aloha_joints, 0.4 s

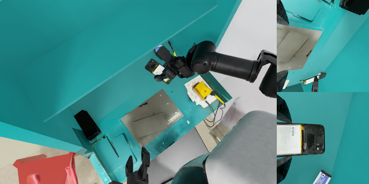R joints -48 -33 66 -81 -74 49 -24, 513 -132 77, 40 17 -90, 46 -89 4, 72. L joints 60 34 -15 -122 62 -13 0, 193 161 132, 79 -35 -51, 13 -71 69, 92. Camera 209 151 1083, 24 -12 -96, -43 -90 0
[1.039, 0.601, -0.264, -2.126, 1.080, -0.225, 0.004, 1.00, -0.834, -0.581, 1.158, -1.416, -1.289, 0.862, -0.424, 0.78]

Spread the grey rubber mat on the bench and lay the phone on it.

[1.040, 0.601, -0.264, -2.126, 1.080, -0.225, 0.004, 1.00, -0.668, -0.531, 1.396, -1.698, -1.374, 0.677, -0.762, 0.56]
